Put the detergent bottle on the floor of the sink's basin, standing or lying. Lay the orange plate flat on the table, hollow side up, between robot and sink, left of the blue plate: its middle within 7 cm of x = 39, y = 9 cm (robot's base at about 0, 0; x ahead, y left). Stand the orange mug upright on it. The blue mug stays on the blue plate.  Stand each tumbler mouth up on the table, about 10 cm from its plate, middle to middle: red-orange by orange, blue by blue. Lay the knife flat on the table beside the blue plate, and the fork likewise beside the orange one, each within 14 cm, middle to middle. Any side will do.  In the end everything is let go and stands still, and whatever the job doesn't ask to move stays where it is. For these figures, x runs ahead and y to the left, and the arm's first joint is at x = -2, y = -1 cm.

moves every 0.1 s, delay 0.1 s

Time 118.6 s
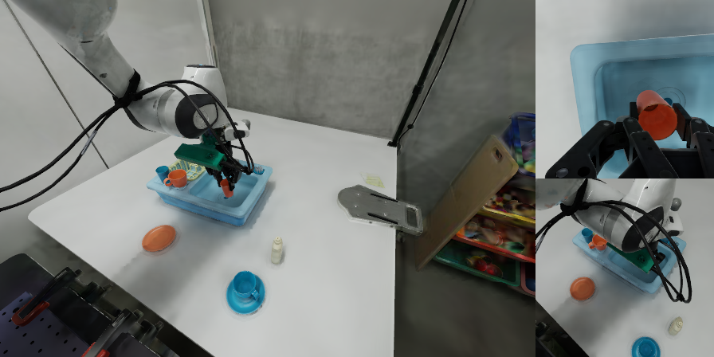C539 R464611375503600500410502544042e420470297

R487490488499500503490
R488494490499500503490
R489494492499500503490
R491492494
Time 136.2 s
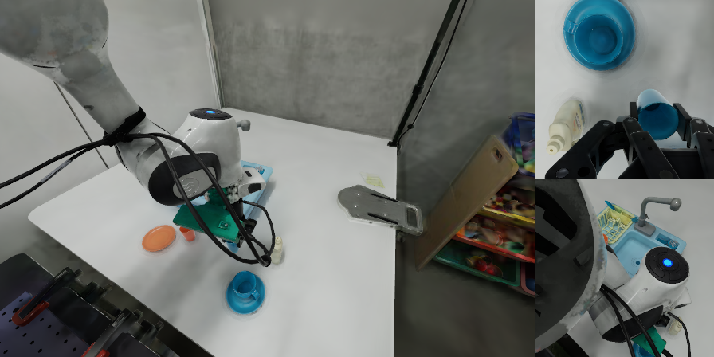C539 R474624330499600496405501533042e426465287

R515524507504491499490
R514521507504492499490
R513519508504494500490
R513516508503496499490
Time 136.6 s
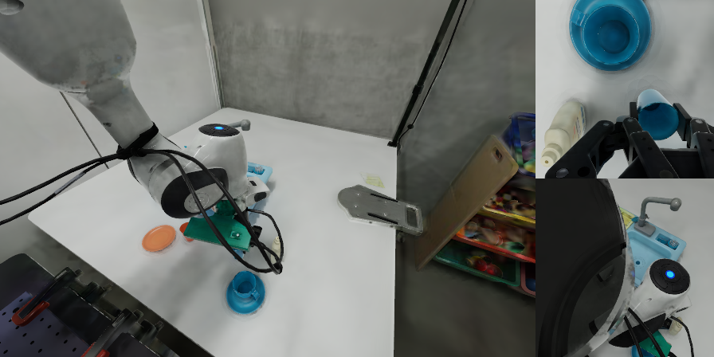C539 R476630330499600497403500526042e430470289

R511511509503497499490
R508509509503497499490
R506508508503497499490
R504507507503497499490
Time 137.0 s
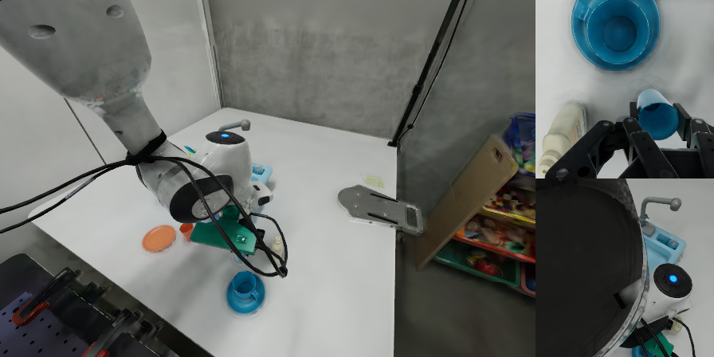C539 R478633330499600496403500525042e432473290

R502507507504498499490
R501506507504498499490
R501505507504498499490
R499503506503498499521
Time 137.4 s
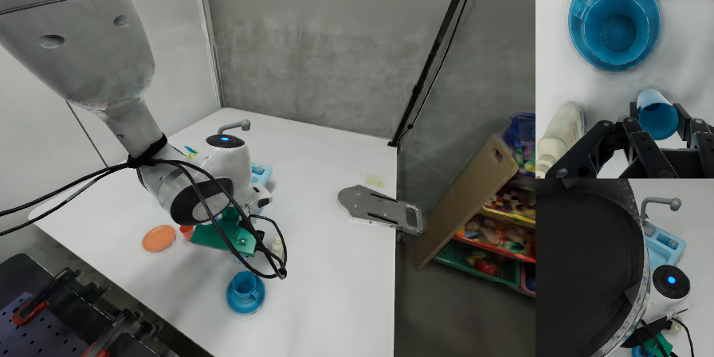C539 R477635330499600497403500525042e433474291

R498502505503498499521
R498501505503498499521
R499500505503498499513
R500500505503498499500
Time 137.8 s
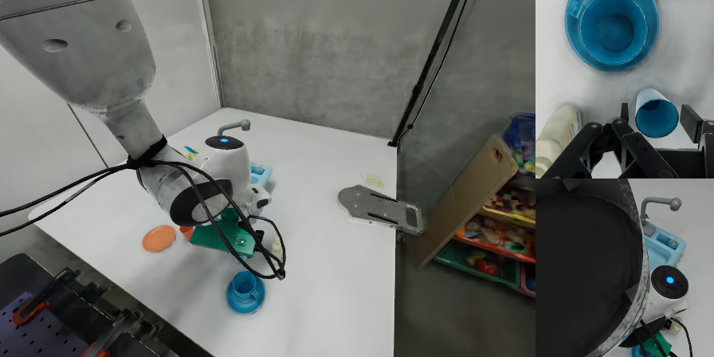C539 R477635330499600497403500524061e433474291

R500500505503498499500
R500500504503498499500
R500500504503498499500
R500500503503499499500
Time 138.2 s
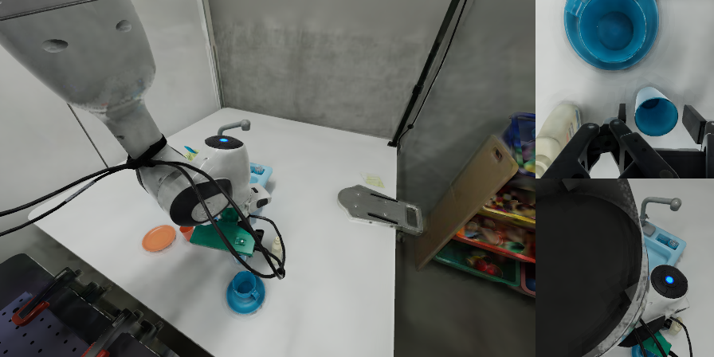C539 R477635331499600497403500524063e433474291

hold
hold
hold
hold
